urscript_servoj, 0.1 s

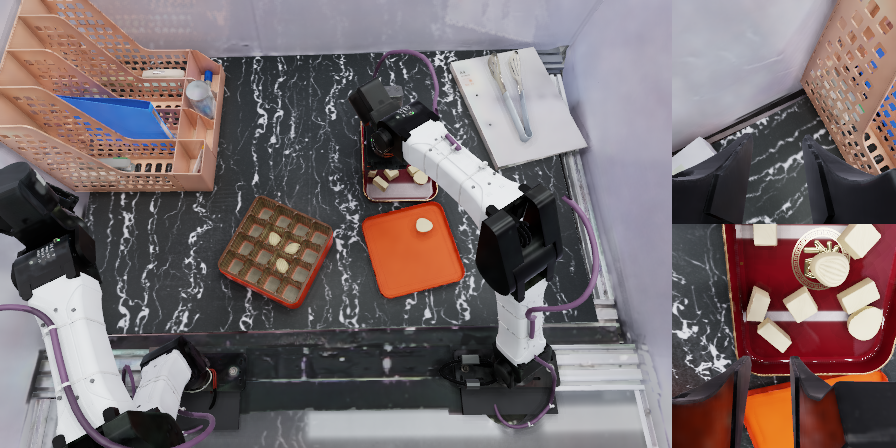R joints 32 122 104 -52 14 29, 412 -77 90, 42 -3 -91, 1 -100 4, 29. L joints 28 60 54 -22 -28 -22, 259 518 245, 47 78 -42, 88 -46 13, 40. Camera -10 23 894, 34 0 -94, -1 -100 -1
servoj([0.5598, 2.1311, 1.8206, -0.9024, 0.2399, 0.4999]) # right
rq_move(174) # right
servoj([0.4886, 1.0532, 0.9487, -0.3849, -0.4873, -0.3868]) # left
rq_move(146) # left

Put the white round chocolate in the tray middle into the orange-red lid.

servoj([0.4614, 2.1365, 1.8299, -0.8132, 0.2136, 0.4142]) # right
rq_move(175) # right
rq_move(144) # left
